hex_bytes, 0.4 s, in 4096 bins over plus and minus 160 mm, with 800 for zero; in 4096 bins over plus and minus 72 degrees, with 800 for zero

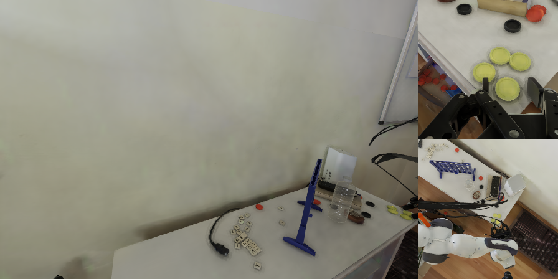R 899 526 613, -75 61 26, 33 0 94, 55. Camera 539, 0 30 95, 100 -1 0

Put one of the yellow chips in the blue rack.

80480F7F87FA8017F96E0
